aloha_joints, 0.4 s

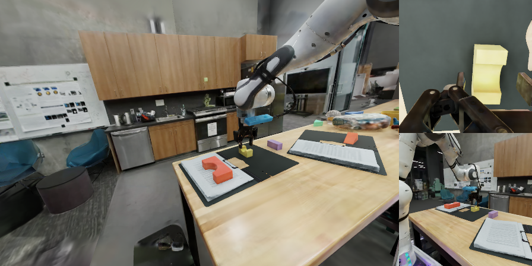R joints -7 17 0 -113 -1 130 6, 600 -74 54, -2 0 -100, 22 98 0, 63. Camera 152 499 369, 81 -51 -30, -56 -82 -10
[-0.128, 0.293, 0.004, -1.971, -0.020, 2.271, 0.104, 0.75]

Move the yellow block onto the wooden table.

[-0.128, 0.323, 0.002, -1.998, -0.020, 2.345, 0.135, 0.75]
